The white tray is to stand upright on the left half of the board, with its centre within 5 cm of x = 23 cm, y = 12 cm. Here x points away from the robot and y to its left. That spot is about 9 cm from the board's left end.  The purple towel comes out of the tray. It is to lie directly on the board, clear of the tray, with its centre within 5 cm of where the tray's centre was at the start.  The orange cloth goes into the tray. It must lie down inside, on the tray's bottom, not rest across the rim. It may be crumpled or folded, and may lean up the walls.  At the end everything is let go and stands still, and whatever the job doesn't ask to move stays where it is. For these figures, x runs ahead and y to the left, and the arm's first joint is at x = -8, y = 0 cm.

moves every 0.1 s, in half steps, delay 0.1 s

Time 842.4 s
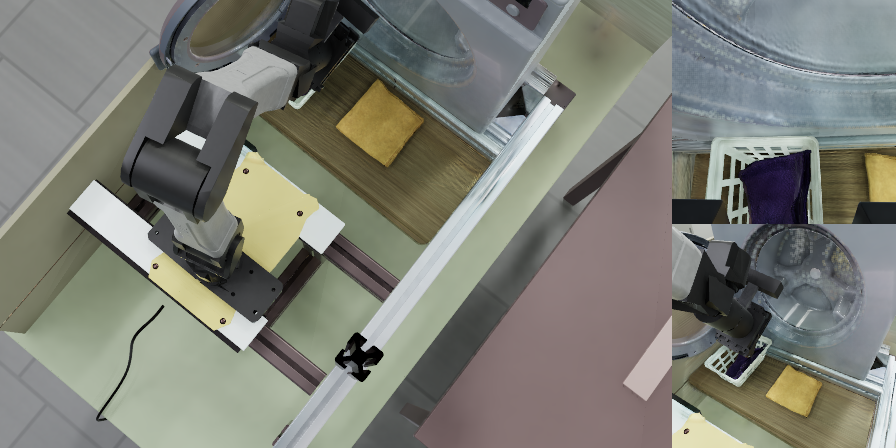C580 R493798366528581551575515436025

R499546504
R499538504
R498532502
R498524500496500501475
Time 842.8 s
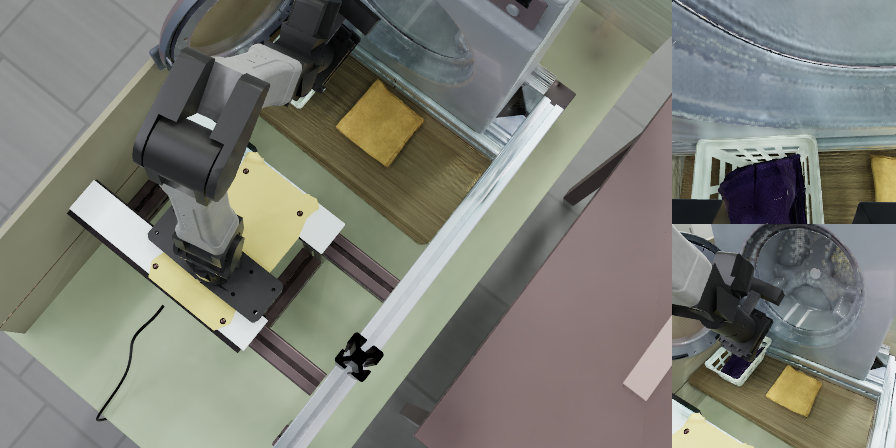C580 R494803366527582550575514436025

R498520498496500503475
R494520499496498503488
R494520501499498504492
R494520499499498504492
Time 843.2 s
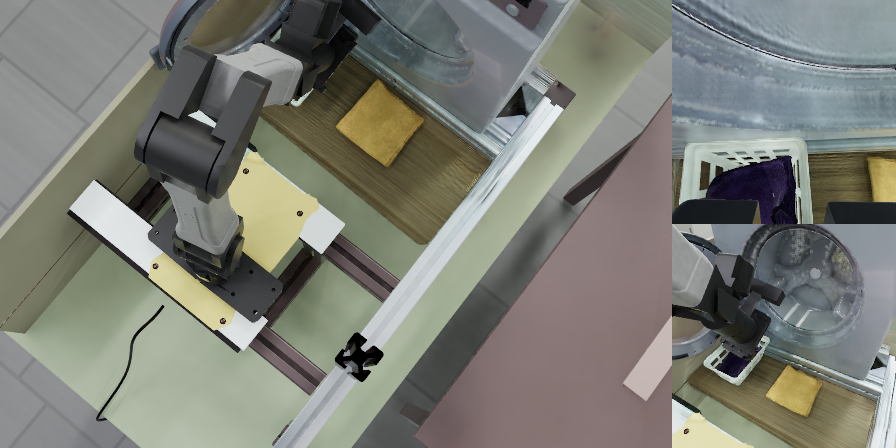C580 R494803366529582549575513435008

R494516499498498502492
R493510497
R493506495
R491480497
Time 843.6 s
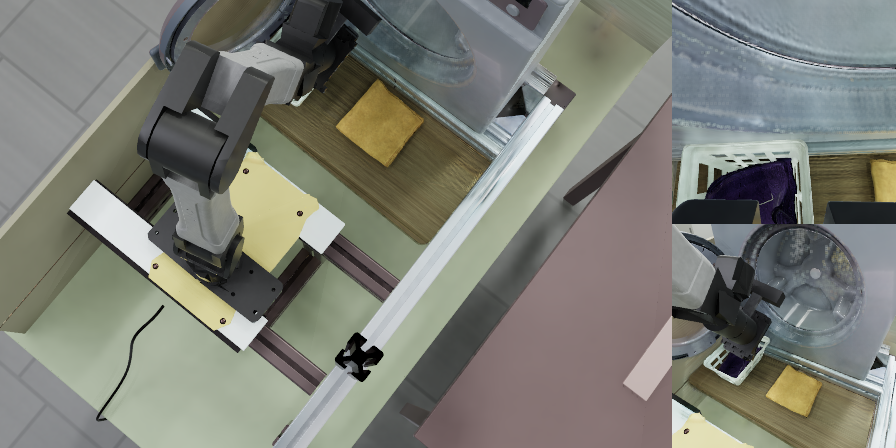C580 R495804367529582550575513435008

R492454499
R490418504
R496384513506500499492
R506362523512500496492
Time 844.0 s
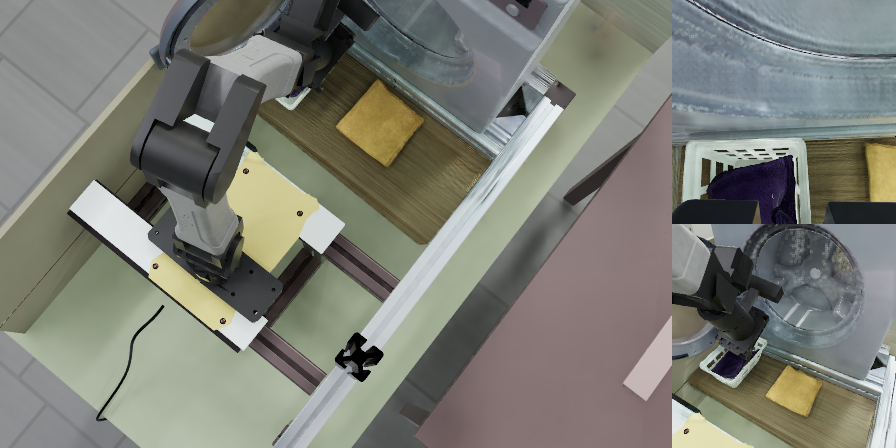C580 R492799364525586544575511435008

R510356523515500494492
R508364511514500496492
R506370501510500496492
R506408501508500497492
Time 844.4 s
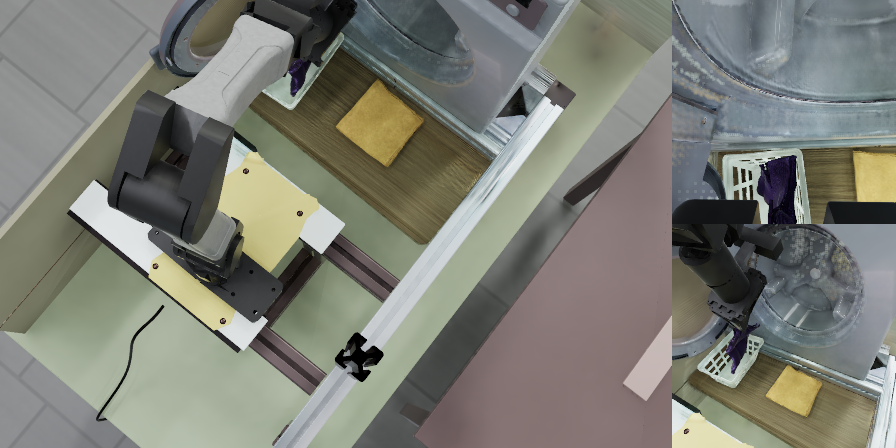C580 R493779366526585546575512435008

R505444505510500496492
R502476498506500497492
R499488492
R501488492
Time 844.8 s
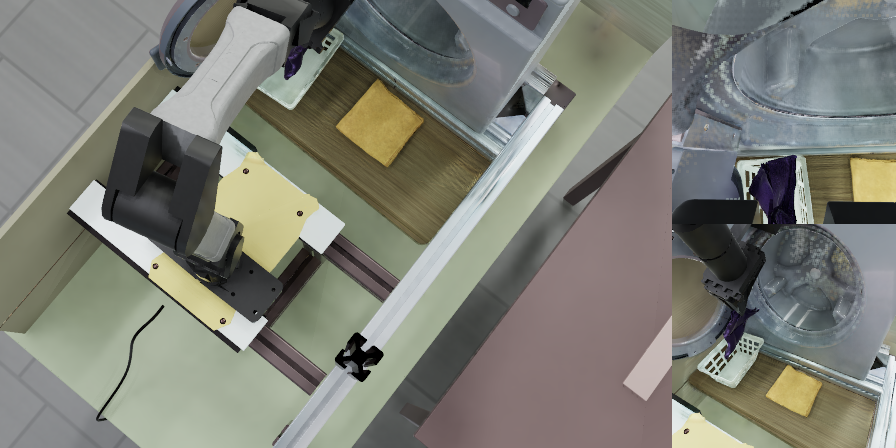C580 R494771368527584548575513435008

R501488492
R501488494
R501494494
R501500494
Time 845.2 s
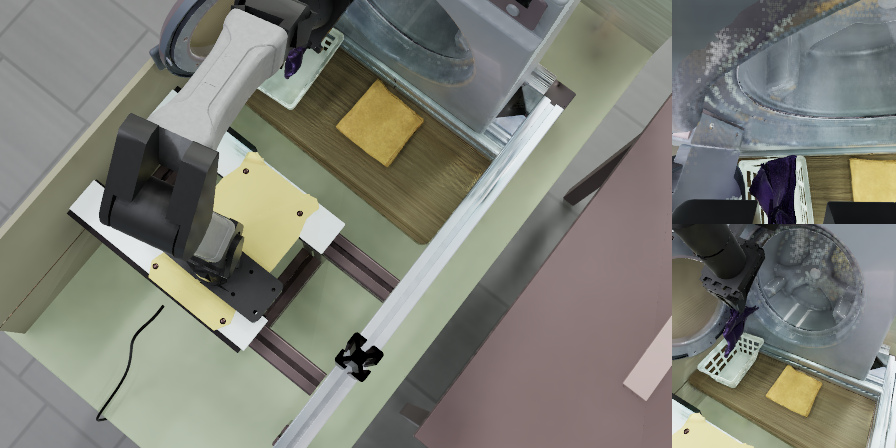C580 R493769368527583549575513436007

R501504494
R499506494
R499506496
R499506496
R499506496
R499506496
R499506496
R499506496
R500504498
hold
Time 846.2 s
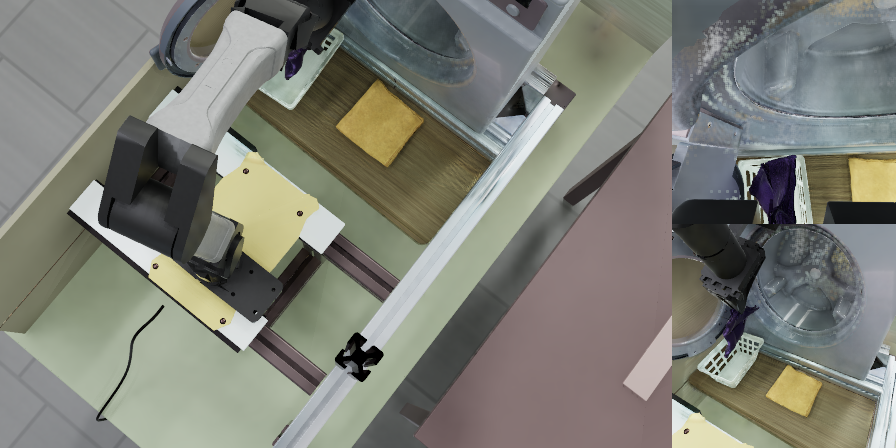C580 R494769367527583549575513435007

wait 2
R519500477
R539500455498498500492
R536500460
R536498458499494496492
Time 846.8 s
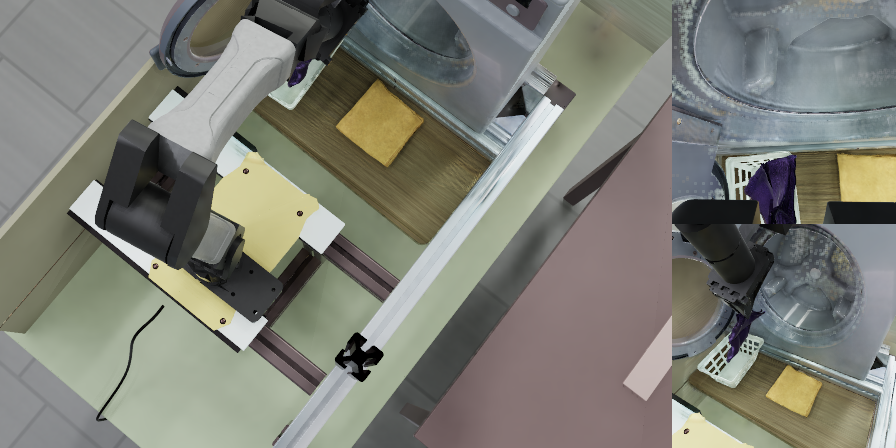C580 R498770363528583548574513434007

R537500454500492498492
R549500442499492496492
R551506439499492496492
R547512440497490496492
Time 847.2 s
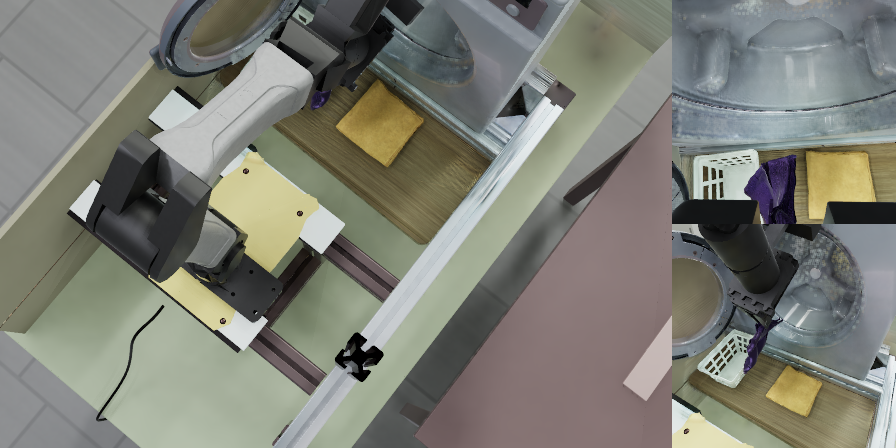C580 R506770354529583547573512433007

R547518442498488498492
R548524446499488496492
R546532446499488496492
R544538448499488496492
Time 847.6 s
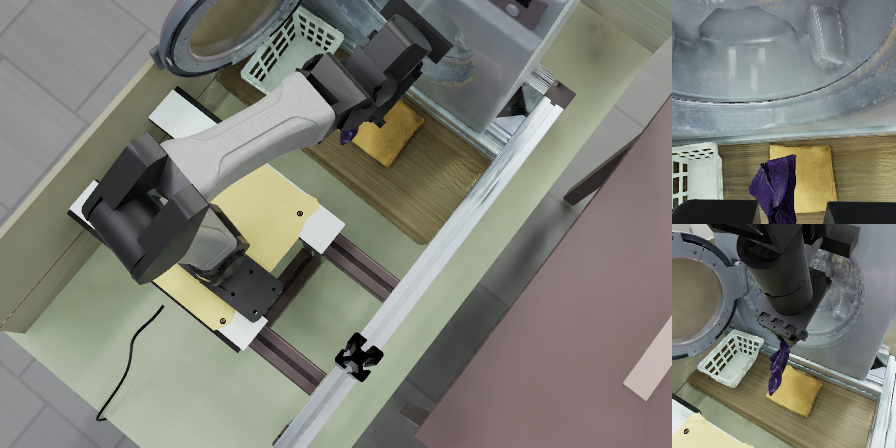C580 R515773342530583547574511433007

R545542450498488498492
R547546450496488499492
R544554448496488501492
R544556448496488501492
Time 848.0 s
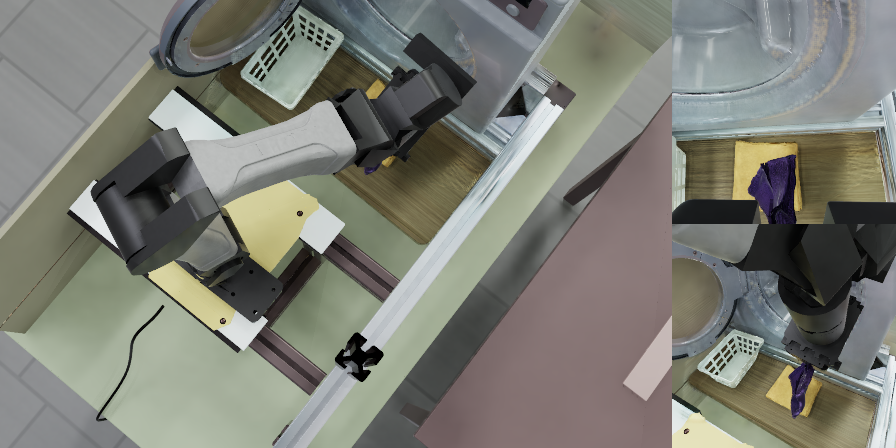C580 R524778332531582547575509434007

R545556450496488501492
R541552455498488500492
R544556459498490500492
R547560462498492502492
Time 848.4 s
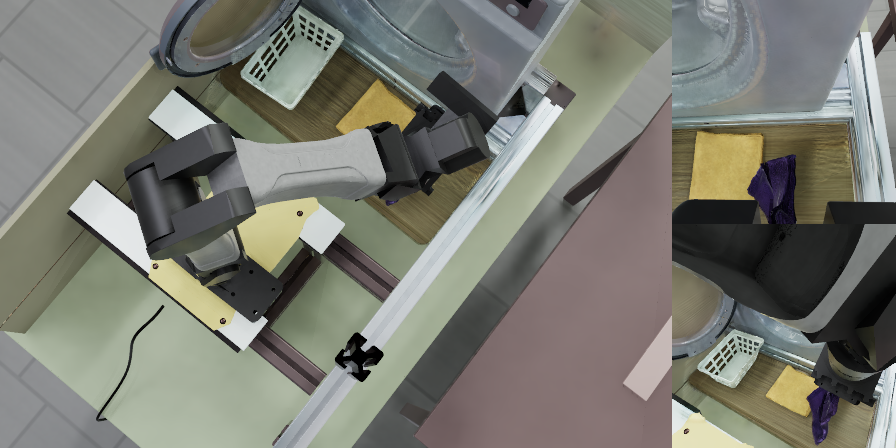C580 R532785323531583547576508436007

R536552472498492502492
R535546480500492500492
R541538488501494496492
R537538490
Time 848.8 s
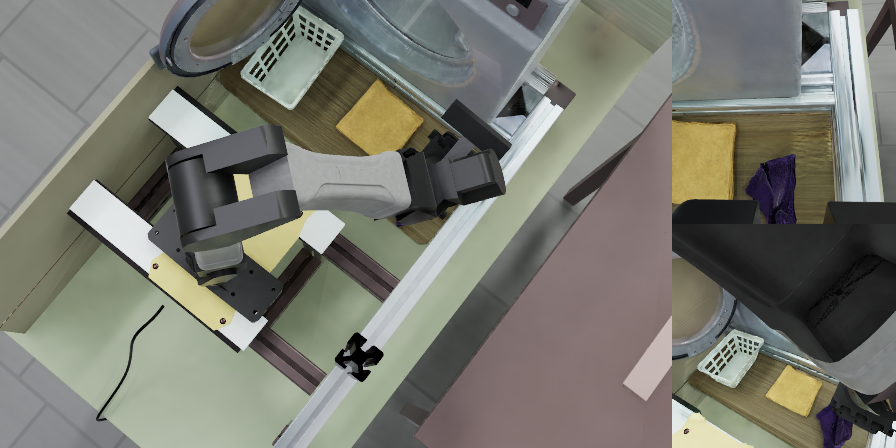C580 R536794317529583547577508437007

R529530493
R528524498
R528522498
R528520498
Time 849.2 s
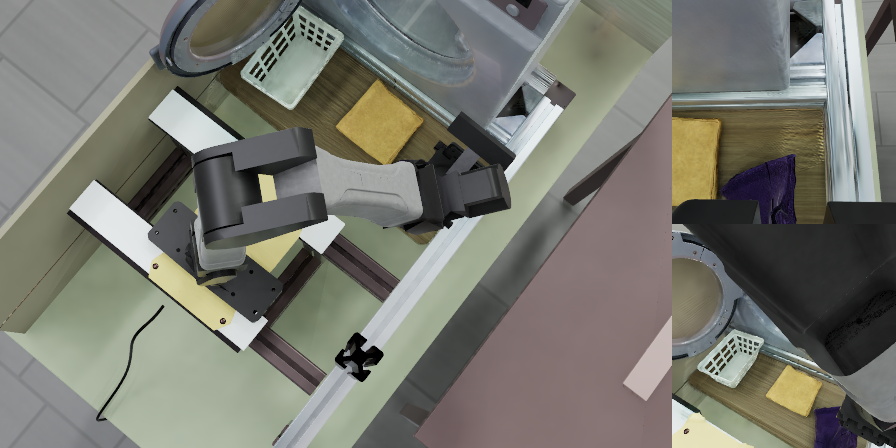C580 R538799315528584547578509438007

R526520498
R524520500
R526520500
R524520500
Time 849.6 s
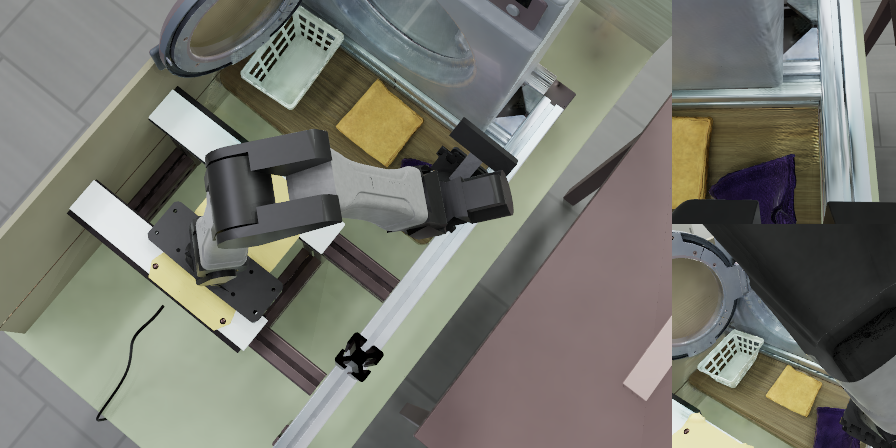C580 R540801315528583547578509438007

R524516498
R522510501502498500522
R521506503502500498522
R521504505500500498520
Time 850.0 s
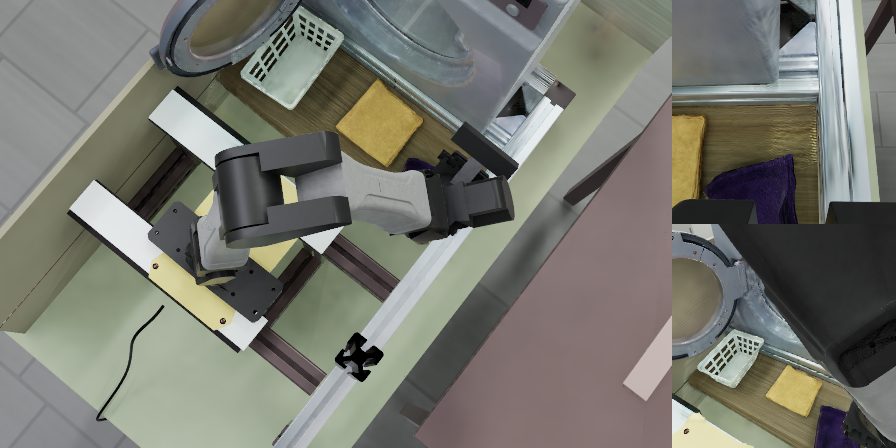C580 R540803314528583548578509438009

R521504505
R519504503
R515502504
R511500502
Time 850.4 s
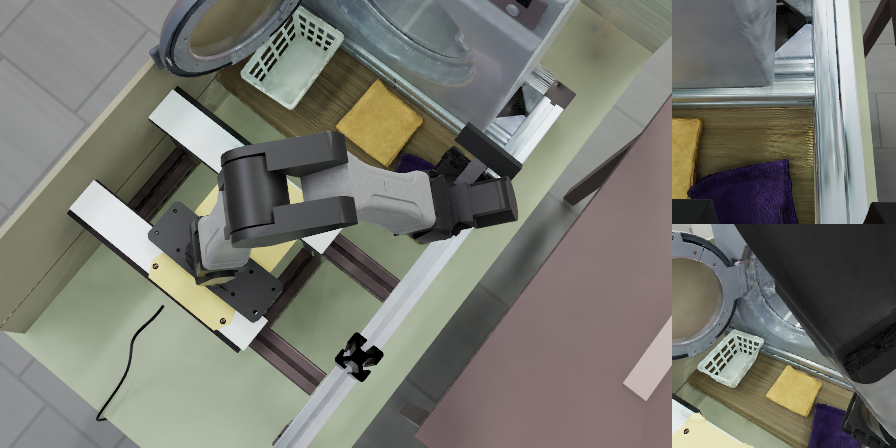C580 R541804314528583548578509438031

R507500503
R504500501
hold
hold
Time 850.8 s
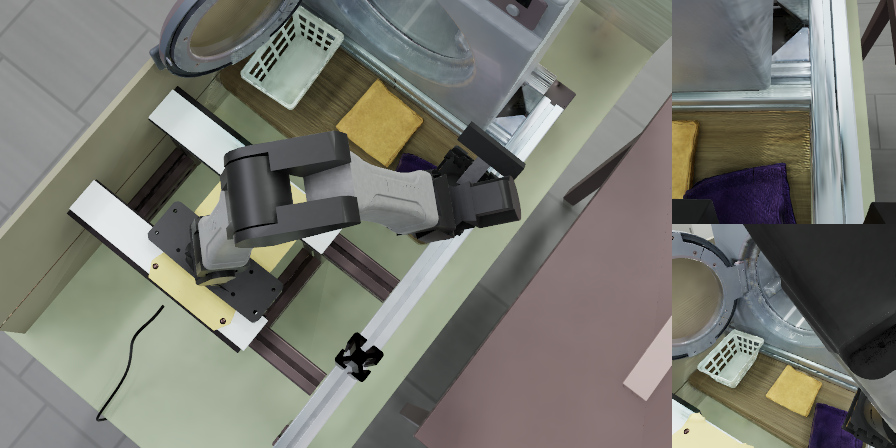C580 R542804314529583548578509438031

hold
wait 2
R502472498
R502444498
R495408505499502494500
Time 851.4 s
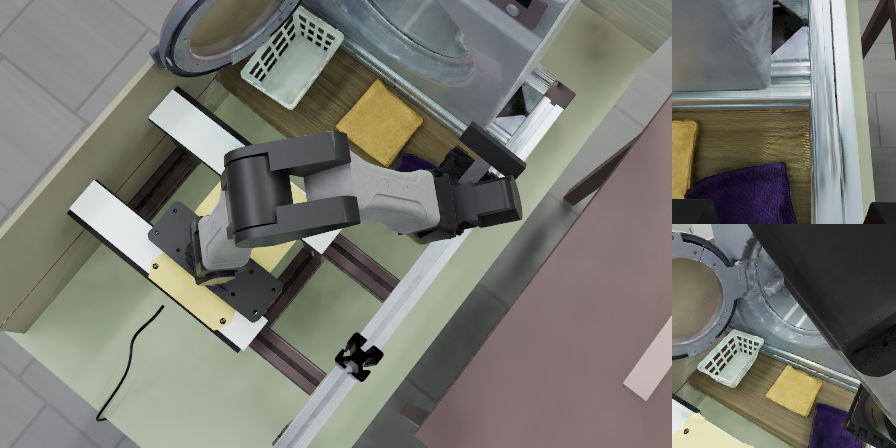C580 R542803314526584547578510438031

R494376511498502486500
R478398528499504484500
R461438545500504486500
R438480544499506494500
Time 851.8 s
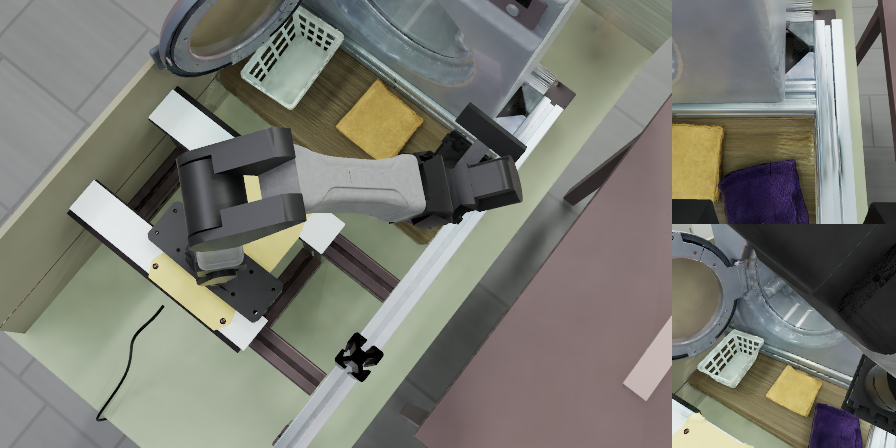C580 R540788317531583546579505438031

R413510540499508504500
R408518535497510505500
R414514534498510502500
R417510535498512502504
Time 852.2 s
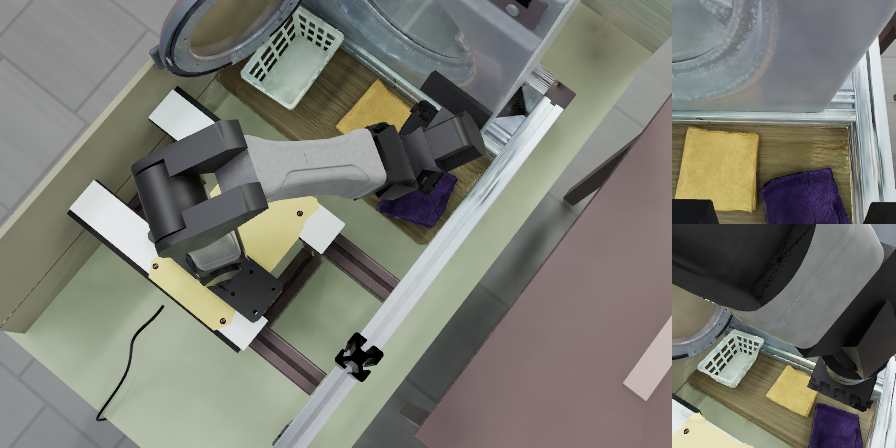C580 R530788326532583546579503439031

R420510533498512502500
R423512528498512502500
R443512513498512502500
R450512506498514502500
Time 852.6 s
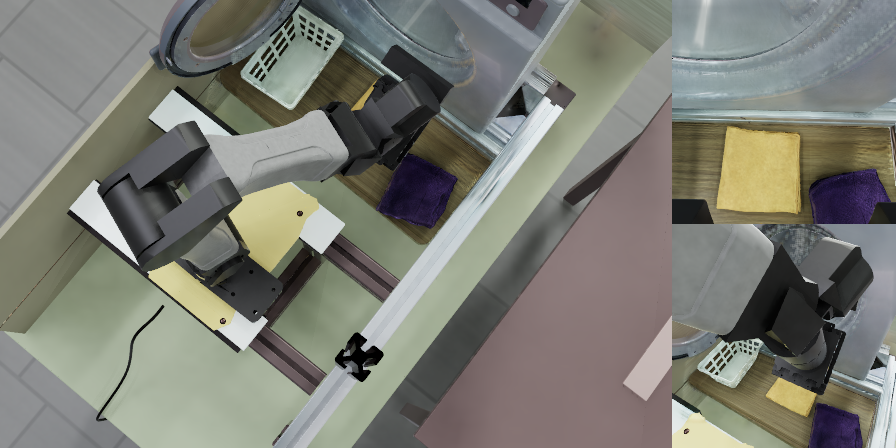C580 R519789334533583545579502439034

R456510505498512500500
R455510507498510502500
R460508504498508502500
R465508499500508502500
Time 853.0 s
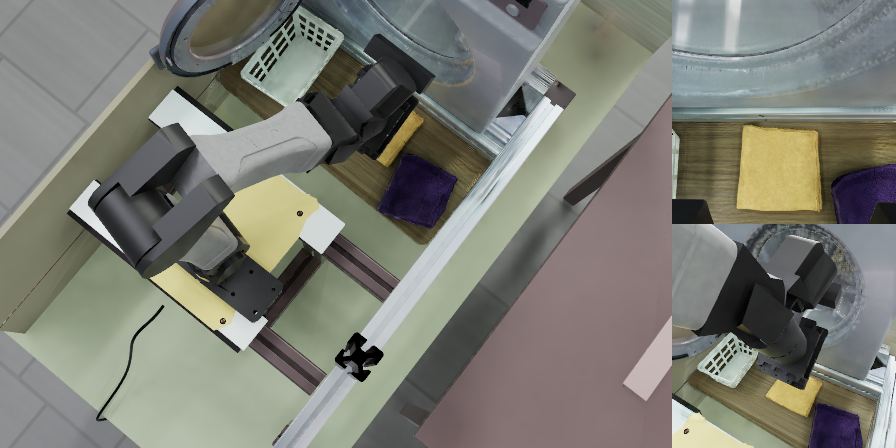C580 R514790337534583544578501437034

R467508497500506500500
R469508495
R469508497
R471508496
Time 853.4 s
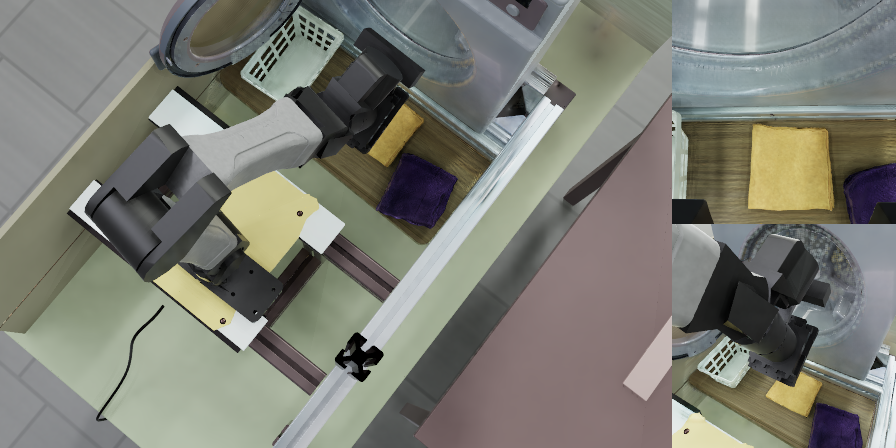C580 R511791339535583543577501436034

R473508494
R478506491
R482506489
R484506486
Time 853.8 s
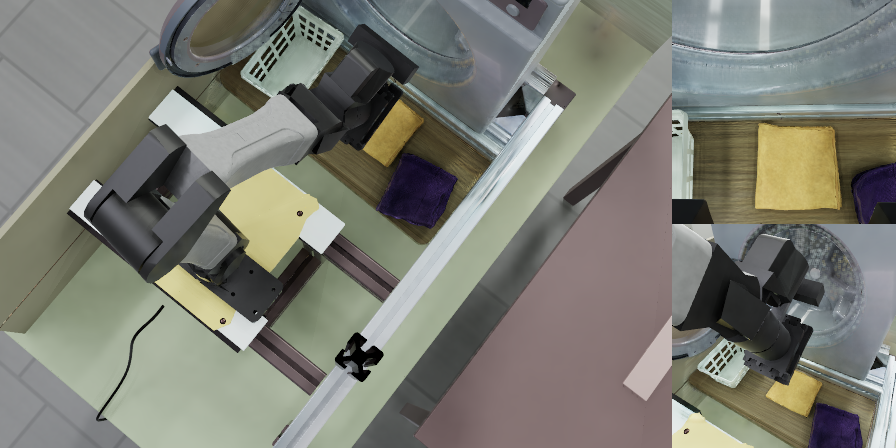C580 R509791340535583542576500436034

R484506486
R484506488
R482506489
R486504490
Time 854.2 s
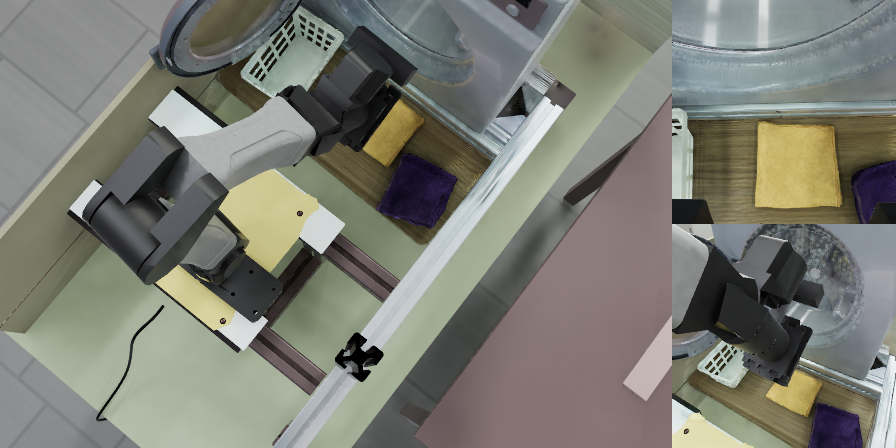C580 R509791339536583542576500435034

R491502493
R495502497
hold
hold
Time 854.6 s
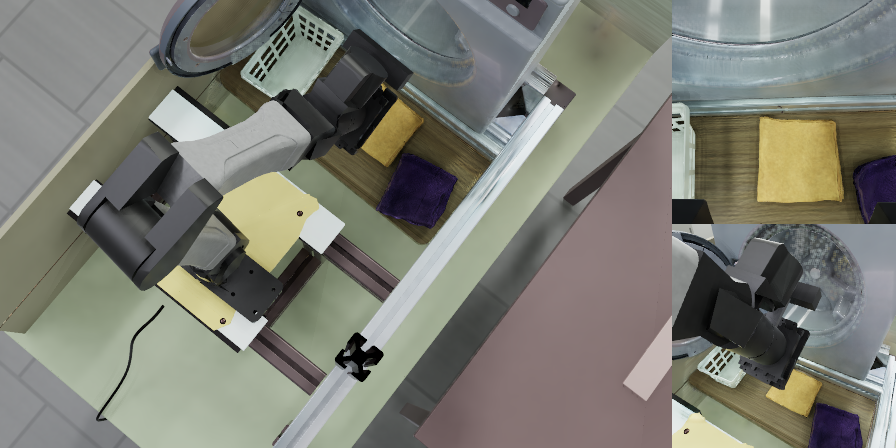C580 R507791339536583542576501435034

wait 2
R501520520
R504542540
R504562554
R500574551493504505500
R504550536495504505500
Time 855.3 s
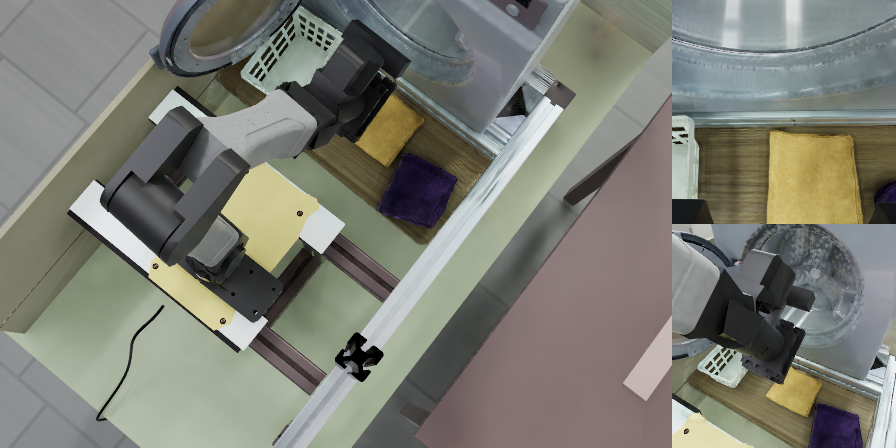C580 R507798345536583544577501436034

R513542544
R524540563
R522530559
R516536534
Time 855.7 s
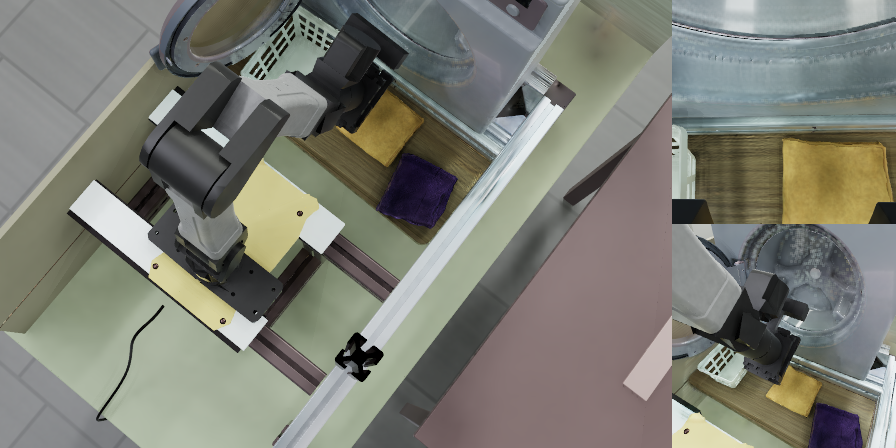C580 R507807351534584542577501436034

R515542520
R514544514
R507544505
R505534503
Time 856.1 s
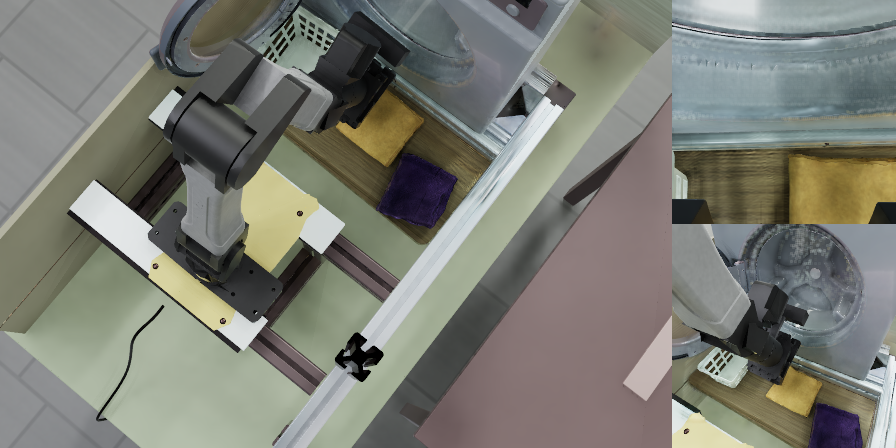C580 R508812354536583543576501435034

R502526502
R497526496496500503466
R495524495494500503466
R491524495495498507480
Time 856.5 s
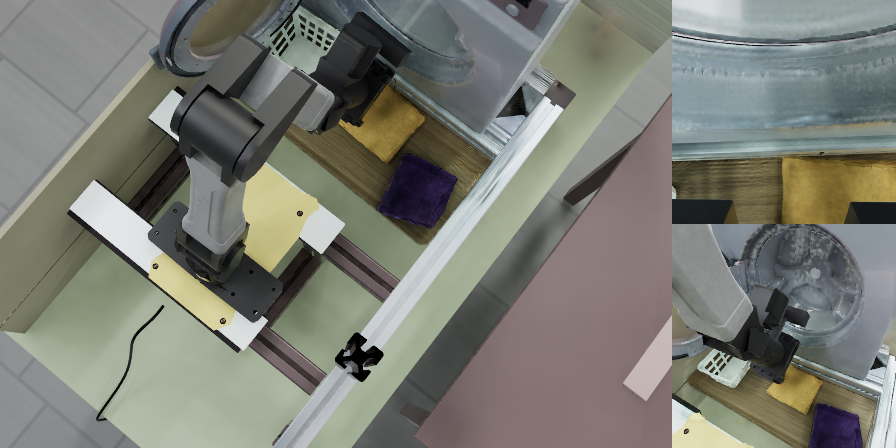C580 R510813355539582543575499434014

R489524498497498507492
R489524498497498507492
R489522496497498507492
R489518496497498507492
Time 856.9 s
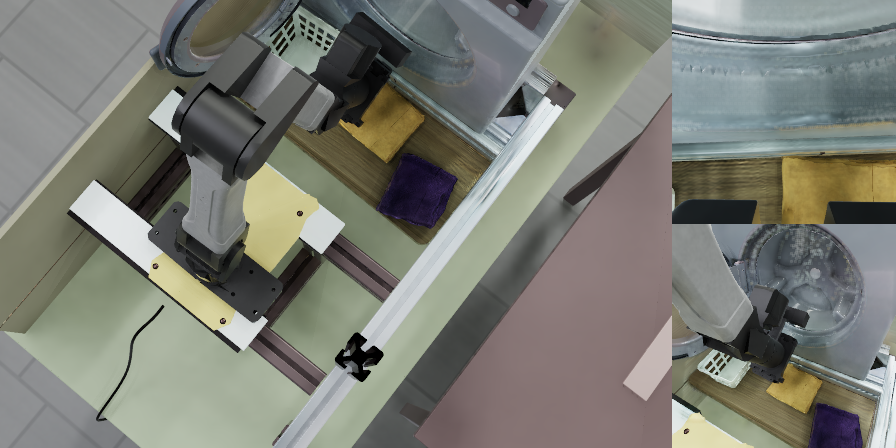C580 R510814355539582542575499434008

R489516496497498507492
R490484489497498507492
R493452483497498507492
R497410478
R513372492508498497492
R528392510513498492492
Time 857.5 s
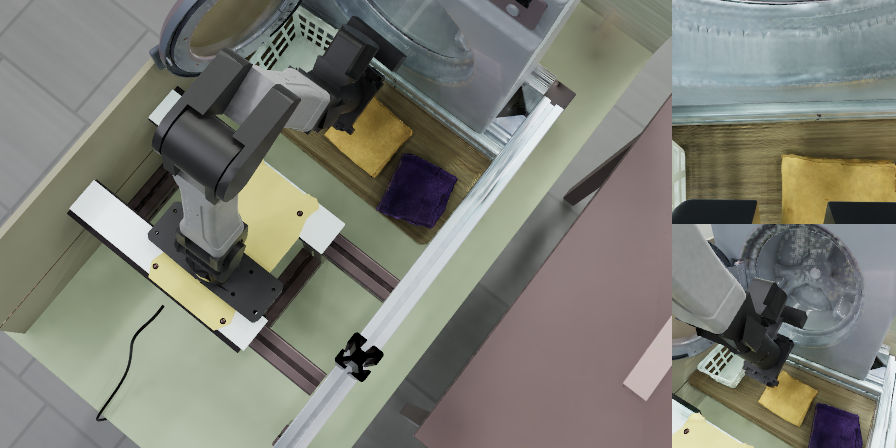C580 R505808348532588536575499434008

R535428527517498489492
R526462524511496492492
R518476513505496495492
R518476513505498495492
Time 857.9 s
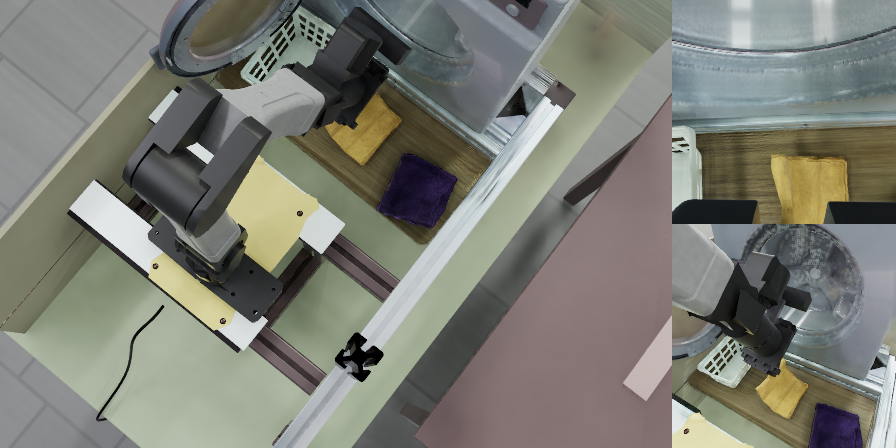C580 R507800349534585539575500434008

R521476515507498495492
R519476515507498495492
R514480514505498495492
R507488509
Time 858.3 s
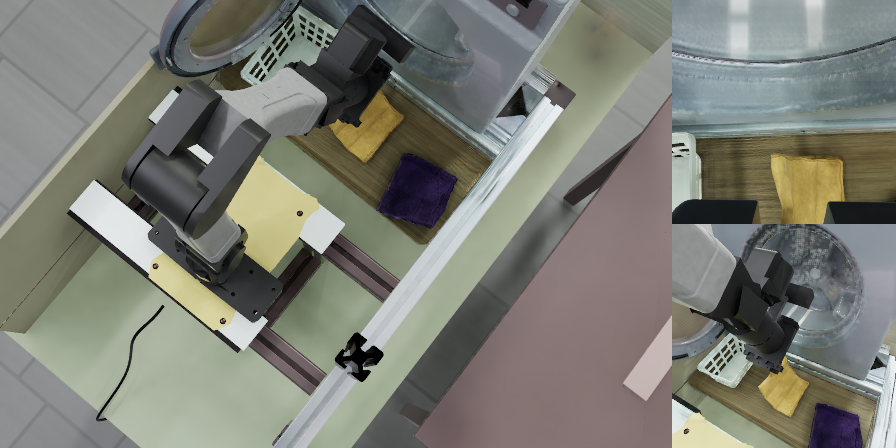C580 R508798350535584541576500435008

R503496504
hold
hold
hold
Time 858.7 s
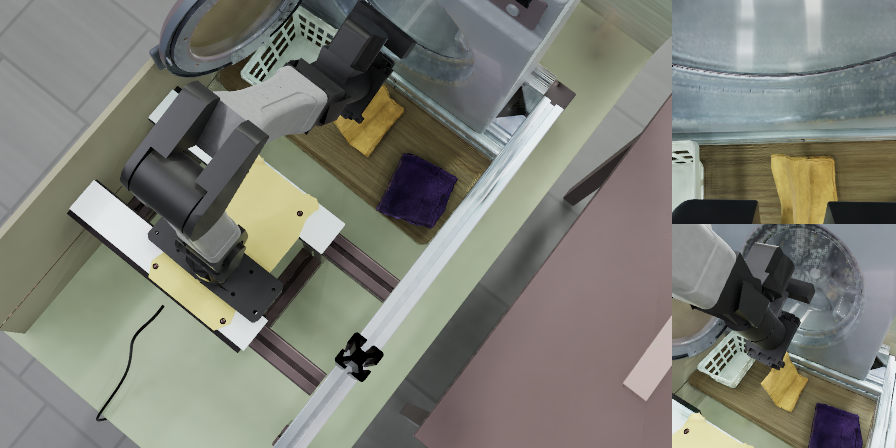C580 R509797351536584542576500435008

R496466501505498507492
R492432501510496513492
R494388513521494517492
R492362528527492518492
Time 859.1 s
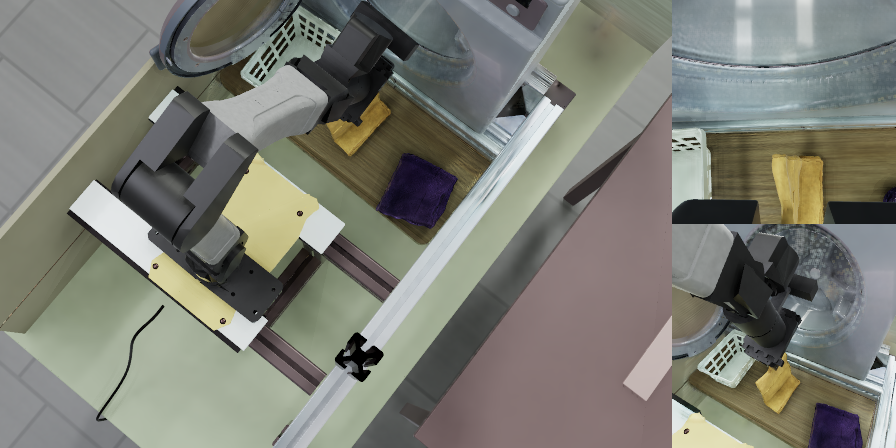C580 R507791348530586541576505435008

R465372546530488524492
R439392560533486529492
R419438565527488530492
R411470567521492529492
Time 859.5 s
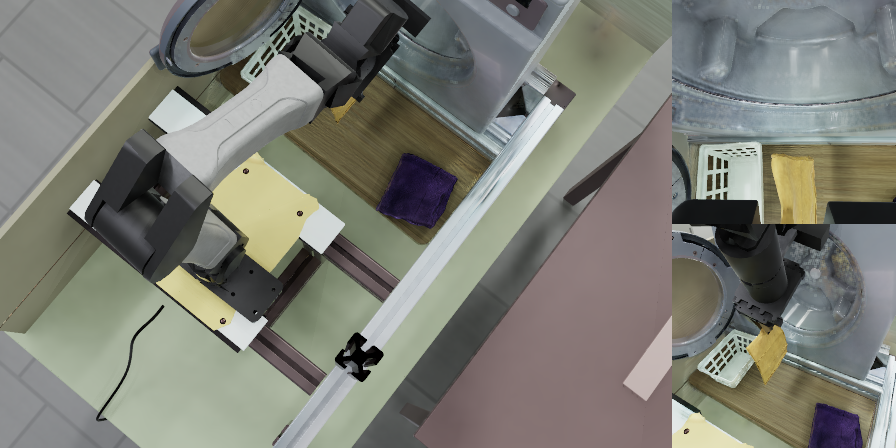C580 R504770354519582554578521441008

R409488563517496528492
R434494545512500522492
R440512542511502520492
R436530543509502519492
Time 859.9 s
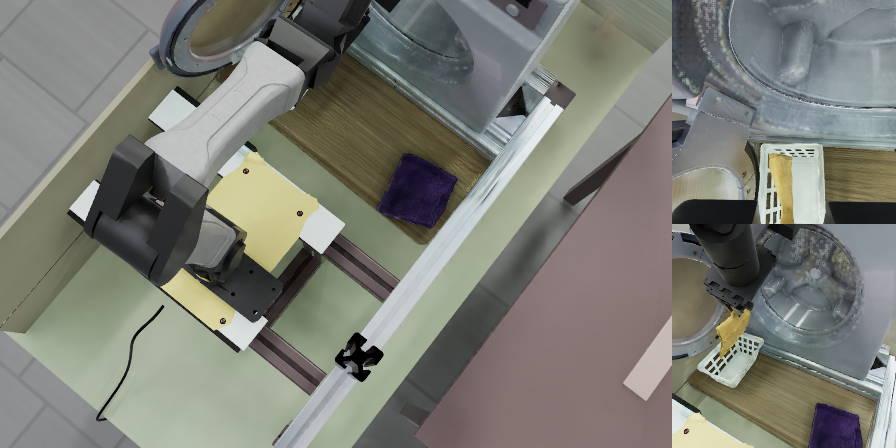C580 R492767364508577563578535447008

R431548535505500521492
R442586507496502523492
R463610494491504518492
R471626484484504517492
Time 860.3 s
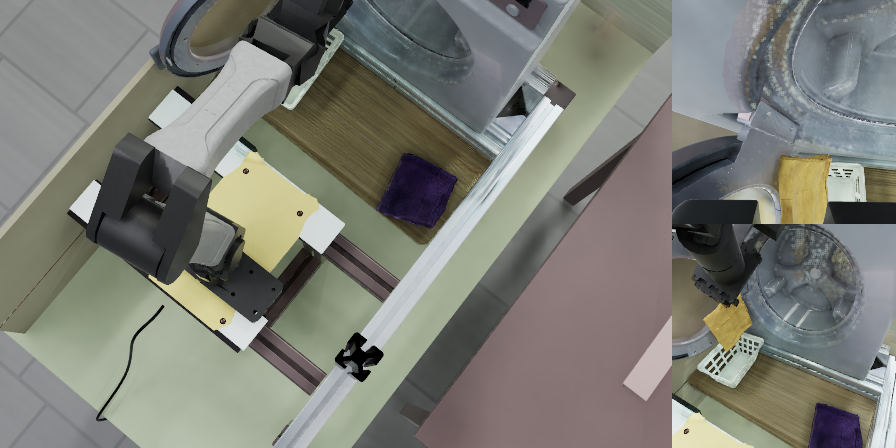C580 R486768372505570571577542453008

R476632475482502515492
R485630472484502513492
R485604470485502510492
R490596463483502511492
